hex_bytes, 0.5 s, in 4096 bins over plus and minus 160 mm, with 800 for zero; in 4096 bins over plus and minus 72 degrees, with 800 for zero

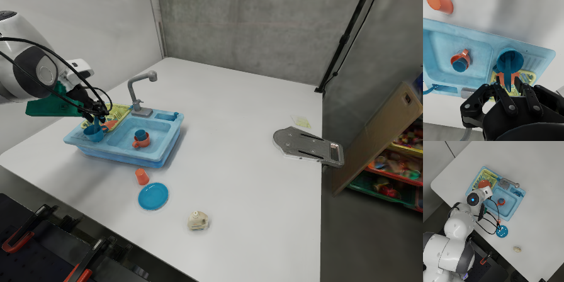R -412 404 510, 1 96 28, -100 0 2, 40. Camera 563, 1 71 71, 100 -1 0

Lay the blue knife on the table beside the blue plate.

7EE8038068077FC7FCFF2
